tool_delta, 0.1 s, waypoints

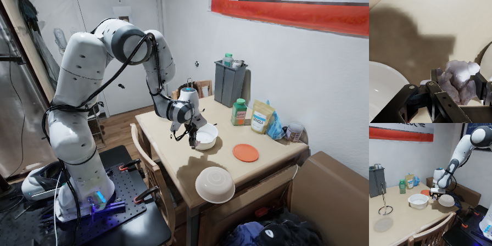R 51 725 816, 9 100 1, 14 -2 99, 48. Camera 847, 0 58 82, 100 0 0

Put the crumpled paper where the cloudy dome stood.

R515457508500499516460
